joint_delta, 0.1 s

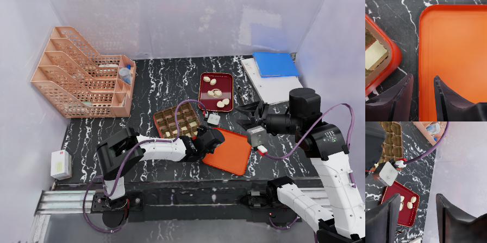R joints 16 46 68 -54 -52 -90, 180 -134 341, 28 90 -34, 50 17 85, 41. L joints -67 104 59 -3 -33 -34, 236 -62 50, 71 -31 -63, -37 -93 4, 26. Camera -195 21 954, 51 2 -86, -1 -100 -3

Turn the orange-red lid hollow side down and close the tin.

R500500500500500500499 L504535504499511506499
